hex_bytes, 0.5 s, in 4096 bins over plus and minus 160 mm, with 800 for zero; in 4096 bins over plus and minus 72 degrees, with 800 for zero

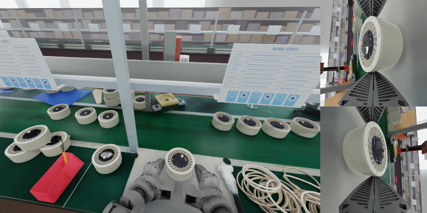R 177 568 355, 0 44 90, 9 -89 44, 0. L 18 575 387, 34 46 82, -10 89 -45, 0. Base. Camera 648, 0 55 84, 100 -1 0

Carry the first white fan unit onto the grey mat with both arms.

80D5ED7828177ED81FFFF90A9B67EB7F9860818FFF800800800
